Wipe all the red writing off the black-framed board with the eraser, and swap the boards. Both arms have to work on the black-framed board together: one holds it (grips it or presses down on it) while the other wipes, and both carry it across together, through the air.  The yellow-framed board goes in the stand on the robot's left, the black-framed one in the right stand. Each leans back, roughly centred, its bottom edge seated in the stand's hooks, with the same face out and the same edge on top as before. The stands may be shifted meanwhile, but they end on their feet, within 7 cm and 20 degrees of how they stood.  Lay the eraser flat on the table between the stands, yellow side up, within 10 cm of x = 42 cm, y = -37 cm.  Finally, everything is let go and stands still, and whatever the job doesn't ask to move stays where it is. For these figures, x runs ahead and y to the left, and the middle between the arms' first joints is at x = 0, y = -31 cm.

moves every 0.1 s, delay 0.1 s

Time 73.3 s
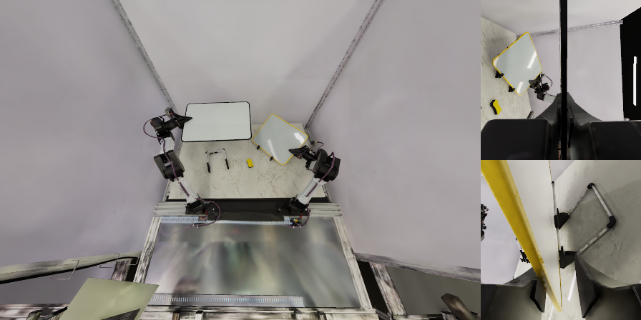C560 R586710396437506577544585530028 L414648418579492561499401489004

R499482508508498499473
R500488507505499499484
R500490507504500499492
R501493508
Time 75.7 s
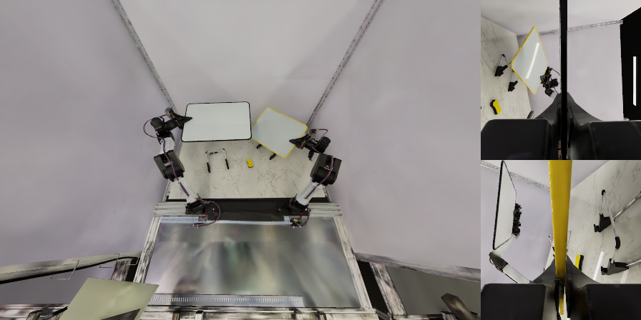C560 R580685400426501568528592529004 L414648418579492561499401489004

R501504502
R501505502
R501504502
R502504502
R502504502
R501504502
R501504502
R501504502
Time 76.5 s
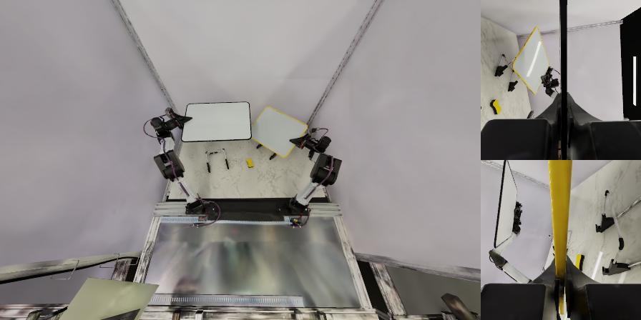C560 R580685400426501568528591529004 L414648418579492561499401489004

R501504502
R500504501
R500504501
R500504500
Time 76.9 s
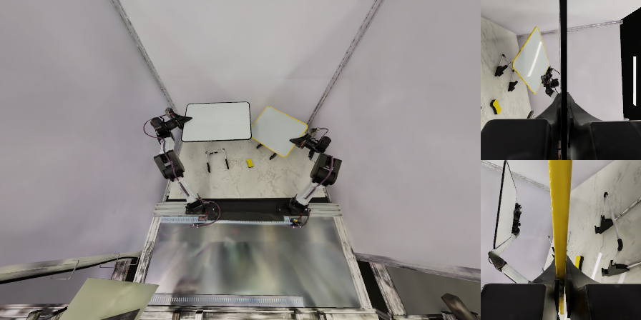C560 R580685401427501568529591529004 L414648418579492561499401489004

R500504500
R500504500
R500503500
hold
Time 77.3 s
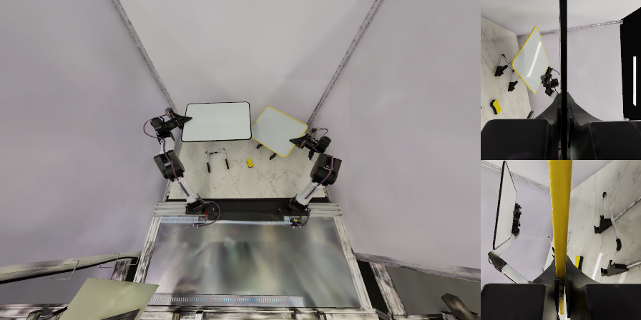C560 R581686401427502568529592528004 L414648418579492561499401489004

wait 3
R486500499499496501498
R473501499498492502498
R460501499496489503498
R451502499495486504498
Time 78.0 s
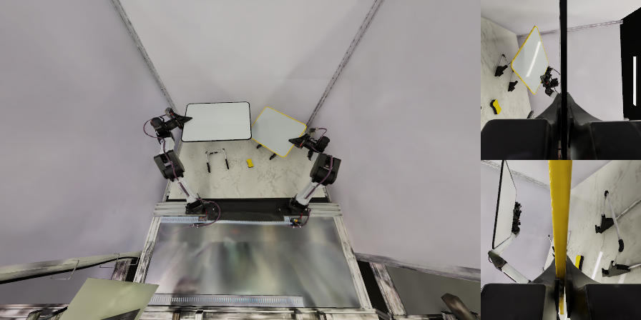C560 R577686401425501566528592529004 L414648418579492561499401489004

R450501499494486505498
R452500500494487504498
R454498501495487504498
R455495502496488503498
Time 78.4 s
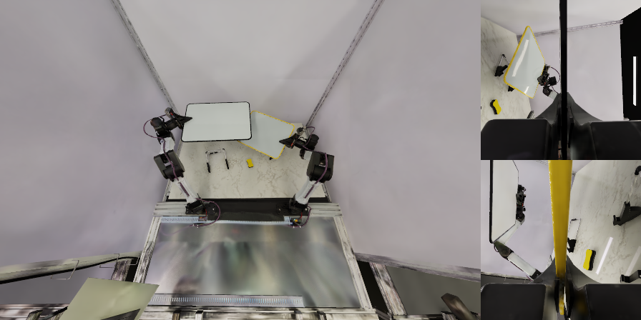C560 R561689401416502554520594528004 L414648418579492561499401489004

R470493504498491502498
R470492504499492502498
R467493505499491502498
R460494505499490502498
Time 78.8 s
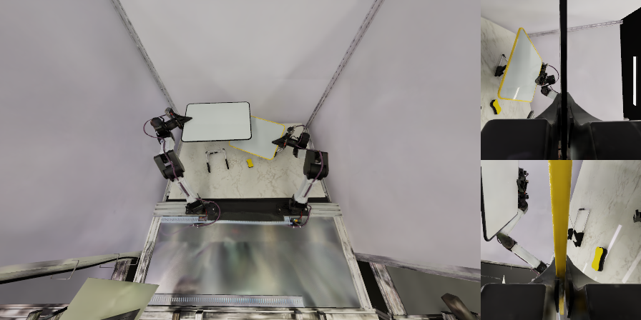C560 R549690400410502544516595528004 L414648418579492561499401489004

R468494504499492501498
R465494502500491501498
R465493503501491501498
R460495506501489501498
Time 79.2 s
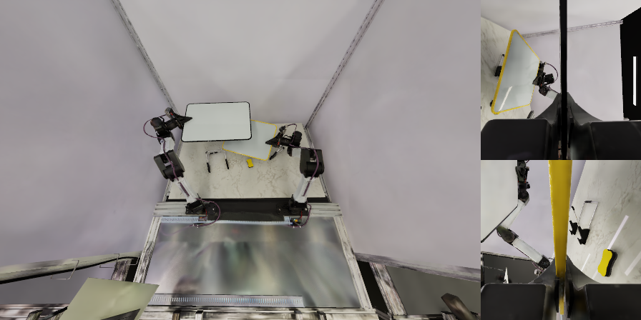C560 R537690400406501535512595529004 L414648418579492561499401489004

R470495505500492501498
R466496502501491500498
R465496501501490500498
R459496503502489500498
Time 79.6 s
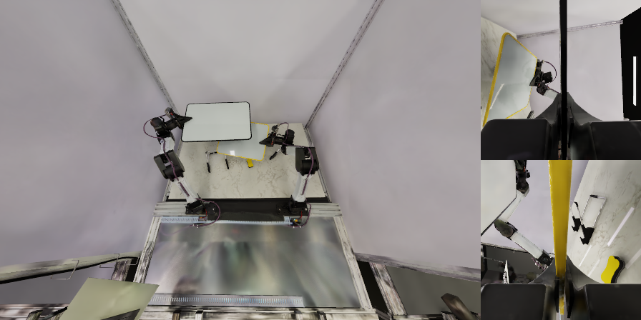C560 R526692401403501525509595531004 L414648418579492561499401489004

R470497503501492500498
R466500500502490500498
R464501500503490500498
R458500502505488500498
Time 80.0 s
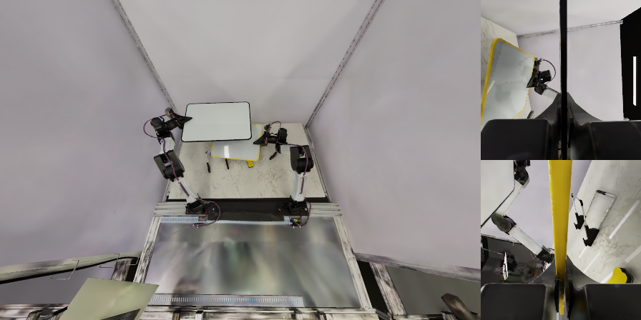C560 R515693401401500515506594534004 L414648418579492561499401489004

R469499501503491500498
R466500498504490500498
R465500498505490500498
R458501501507488500498
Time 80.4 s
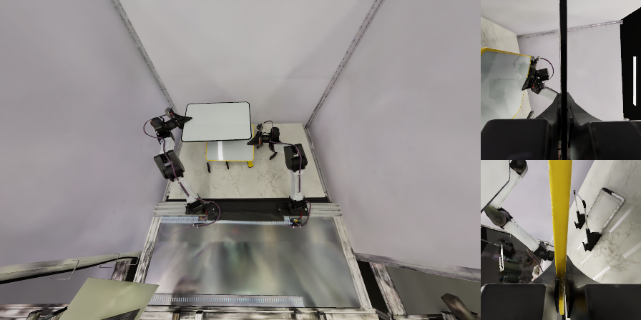C560 R503695401400500506502592539004 L414648418579492561499401489004

R469500502505492500498
R466501498505491500498
R466502497506491501498
R466500500507492502498
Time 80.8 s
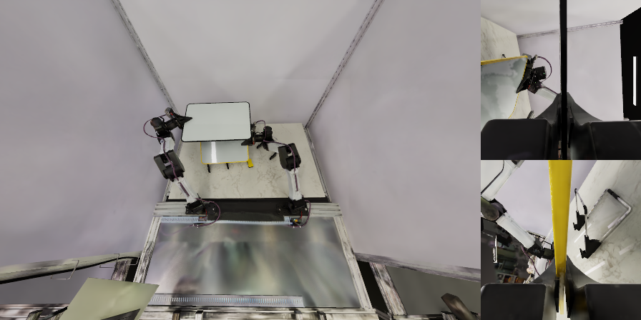C560 R492697402400499497498589545004 L414648418579492561499401489004

R467500501508493502498
R470499499507494502498
R474496501507495502498
R479494502506496502498
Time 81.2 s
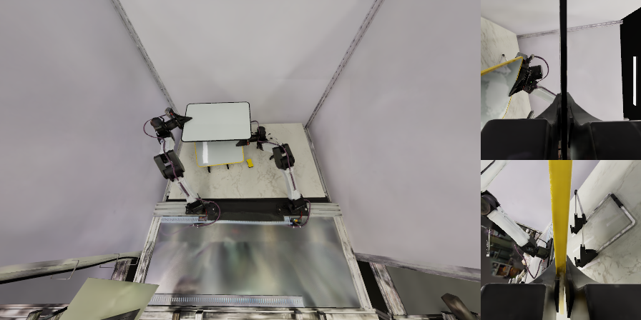C560 R482700402401498489493586550004 L414648418579492561499401489004

R484494502505497502498
R487494502504498501498
R488494501504498501498
R488493501504498501498
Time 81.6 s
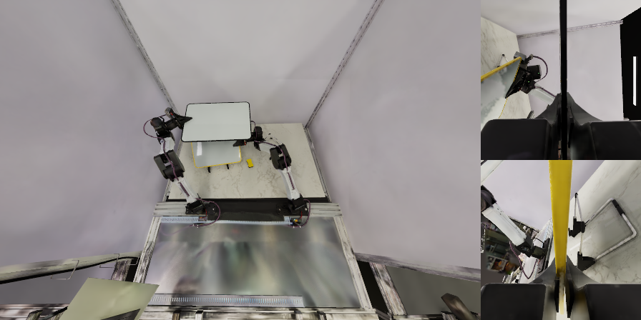C560 R477701402401497486490583554004 L414648418579492561499401489004

R487493501503498501498
R487494501503498501498
R489495500
R493494500
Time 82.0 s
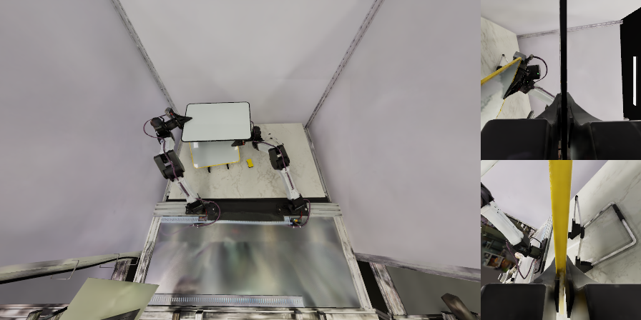C560 R474701402401496485488581557004 L414648418579492561499401489004

R496493501
R497492501
R498492502
R498492502
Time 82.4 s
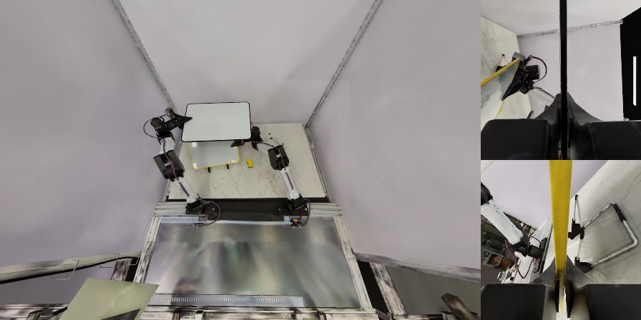C560 R474701402401496484488581557004 L414648418579492561499401489004

R498492501
R498495500
R499498499
hold
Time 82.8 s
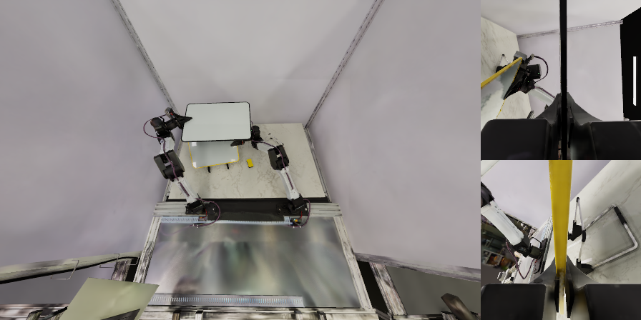C560 R473699402401496484487581557004 L414648418579492561499401489004

R499498500
R499498500
R500498500
hold
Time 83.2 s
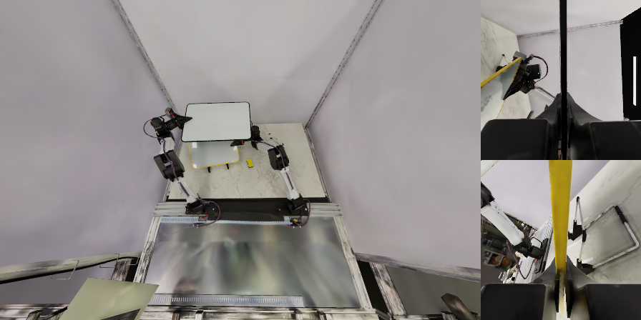C560 R473700402401497483488581557004 L414648418579492561499401489004

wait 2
R501503503
R502507506
R502511509502501501498
R503516511
R504521509
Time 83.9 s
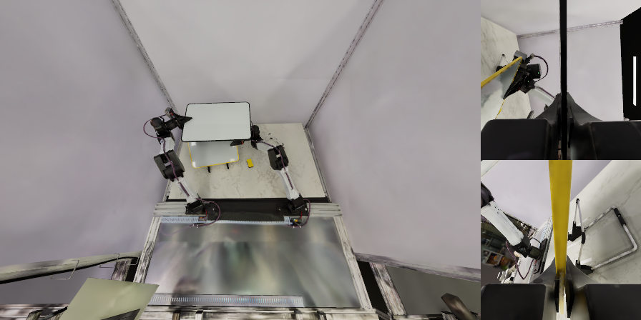C560 R472700403401496483487581558004 L414648418579492561499401489004

R505521507
R505517502
R506512499502501502498
R506507498503501502498
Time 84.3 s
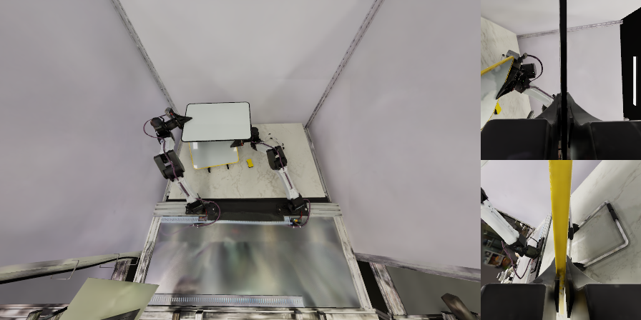C560 R472705404401496483487581557004 L414648418579492561499401489004

R506509496
R507513494
R507513492
R506511493497500501498
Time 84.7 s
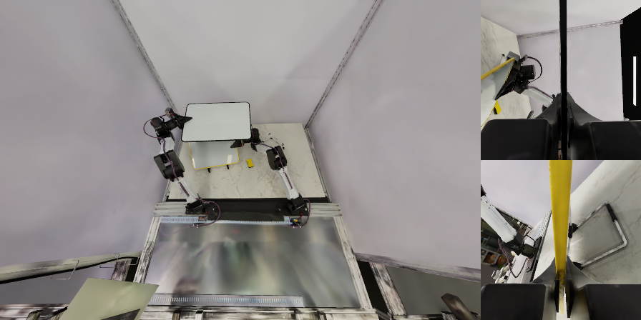C560 R473707403402496483486580559004 L414648418579492561499401489004

R506509494497499501498
R505506495
R505509496497499500498
R504511497495500500498
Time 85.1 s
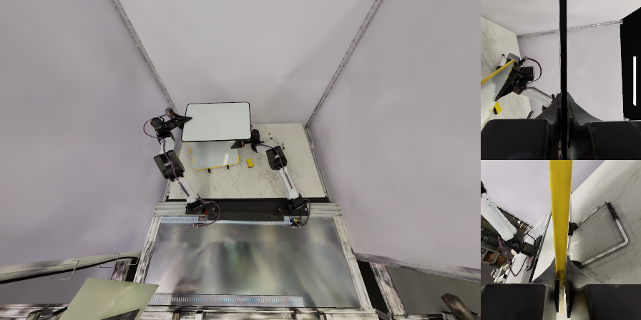C560 R473707402402494482484578561004 L414648418579492561499401489004

R504512498494500499498
R504512498494500499498
R504513498494500498498
R504512498495500498498
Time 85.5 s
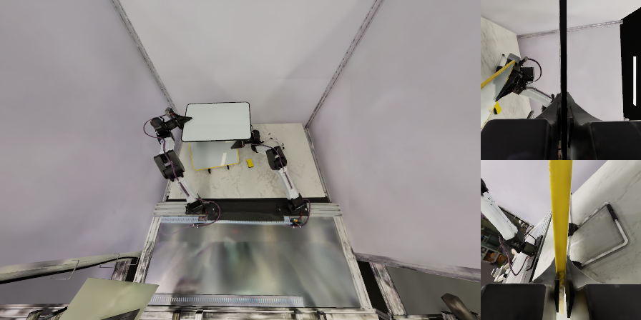C560 R473707401402493482484578560004 L414648418579492561499401489004

R503510499496501498498
R503507500
R502503501
R501502501
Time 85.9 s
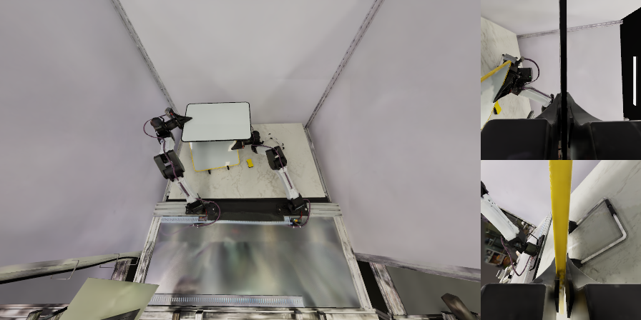C560 R474709401402494483485581556004 L414648418579492561499401489004

R501502501
R501502501
R501502501
R501502501
R501502501
R501502501
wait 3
R501501500501500500540
R501501500501500500540
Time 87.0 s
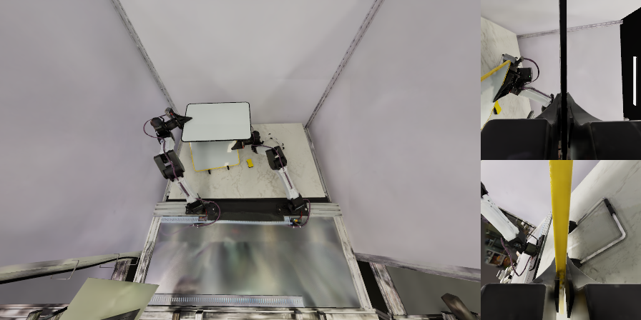C560 R474710401402494483485581557007 L414648418579492561499401489004

R500499499499499500540
R498495499498499500516
R497495498497499500512
R497494498497499500505
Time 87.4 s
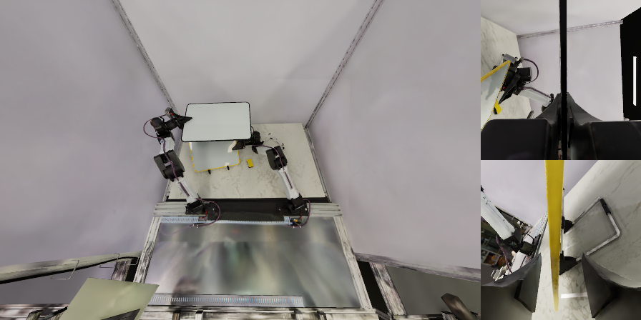C560 R475711401401494484486580559054 L414648418579492561499401489004

R498495498497499500500
R498495498
R498495499
R506494499500503496513
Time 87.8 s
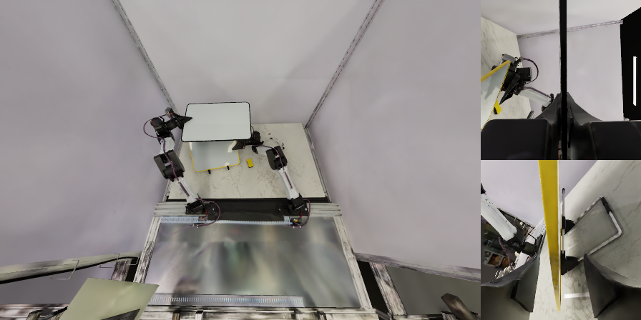C560 R475711401401494484486582556056 L414648418579492561499401489004

R515494500501507491513
R529492500502510487518
R541487504505513485509
R537491509507511488506
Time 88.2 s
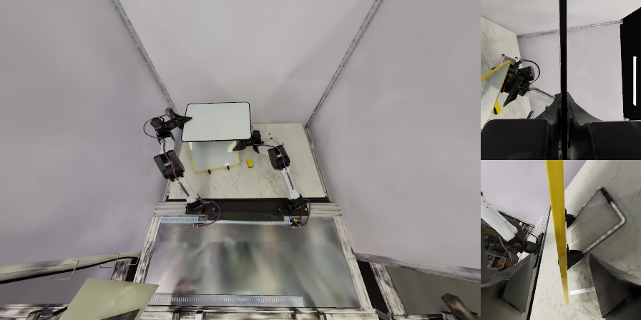C560 R478709399401502487494584554074 L414648418579492561499401489004

R540496508504511489500
R539502503500510489500
R536505497496509489500
R537482498493509495500
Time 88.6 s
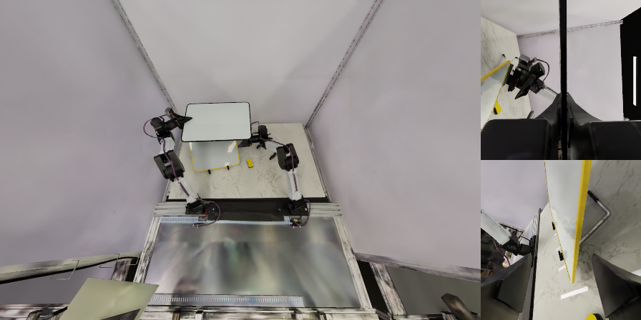C560 R489704402401511498508582556077 L414648418579492561499401489004

R538460500491510500500
R539446499488511505494
R540438500485511507494
R538435501485510509491
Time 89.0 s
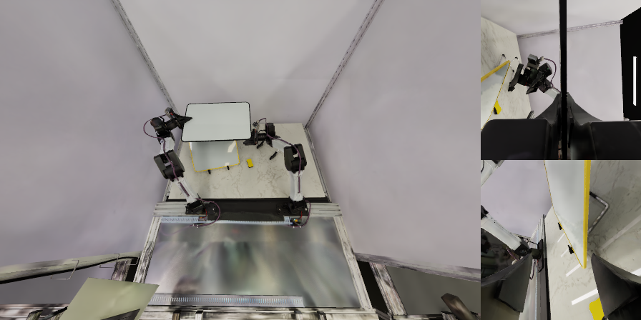C560 R500693403401512507514587547074 L414648418579492561499401489004

R537435501484508511495
R535437499482506511492
R534437497480504511495
R527436496479501510500
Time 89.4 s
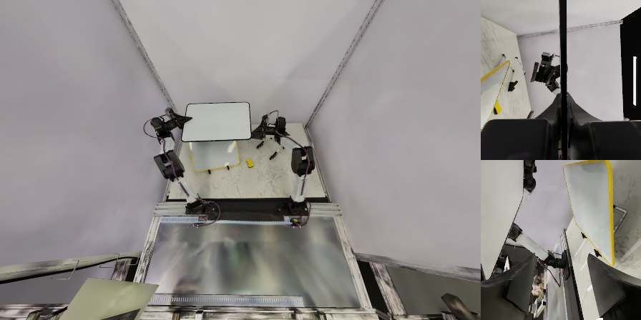C560 R513671405402504518509595530063 L414648418579492561499401489004

R521431496480499509500
R511435496485497508500
R504441494489497506500
R502461493492497503500
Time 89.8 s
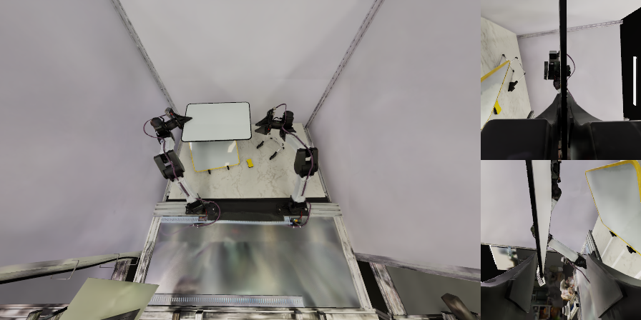C560 R517656406402499518502599514063 L414648418579492561499401489004

R502478495495498502500
R501489496497499501500
R501494496
R501495497
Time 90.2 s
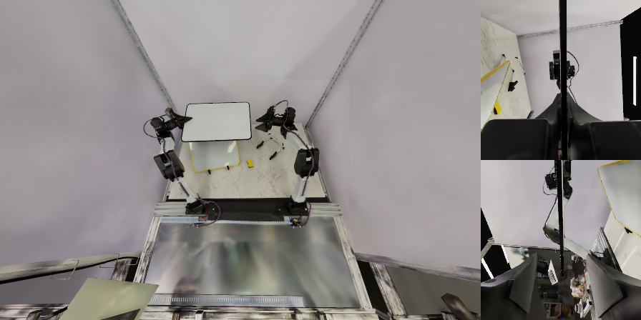C560 R517650405401498516499600508063 L414648418579492561499401489004

R501495497
R501495497
R501496497
R501497498
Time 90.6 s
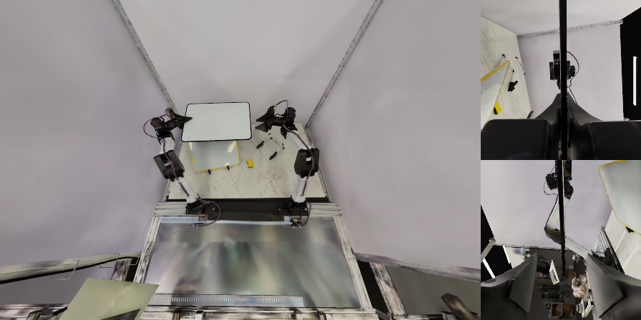C560 R517649405401498516499600508063 L414648418579492561499401489004

R501499499
hold
R501502501
R501502501
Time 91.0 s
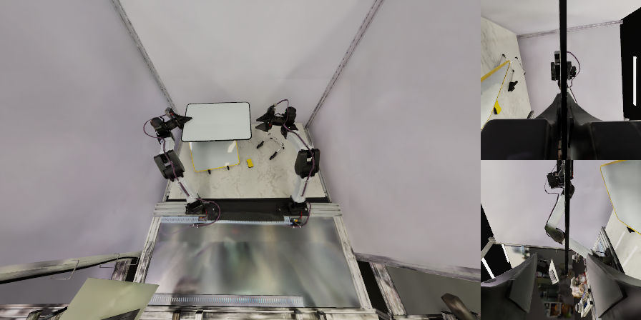C560 R517648404401497516499600509063 L414648418579492561499401489004

R501502501
R501502501
R501502501
R501502501
R501502501
R500502501
R500502501
R500502501
R500502501
R500502501
R500502501
R500502501
R489502502500500500494
R478501504500500500494
R463501506500500500489
R452500509499500500492
R445501512499500500488
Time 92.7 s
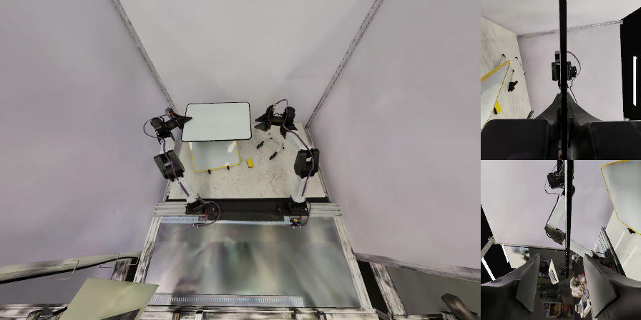C560 R513647404401497515498599510053 L414648418579492561499401489004

R447505515497502499492
R460508516497503499482
R470508515496504499486
R482507513497504499476
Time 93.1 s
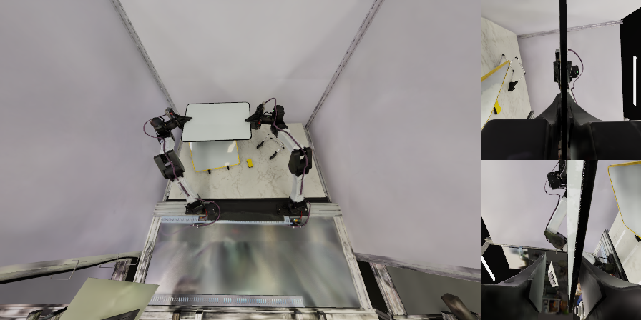C560 R498647405401497513498599510031 L414648418579492561499401489004

R487505511498503499484
R491505510498502499474
R493502509500502499484
R493501507500502500492
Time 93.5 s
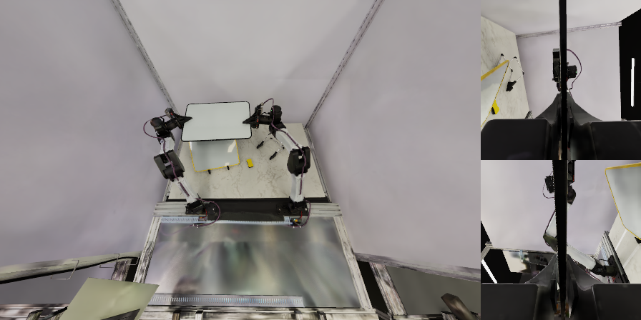C560 R497648406401498514499600508006 L414648418579492561498400490004

R494497506
R494497506
R495497505
R495497504
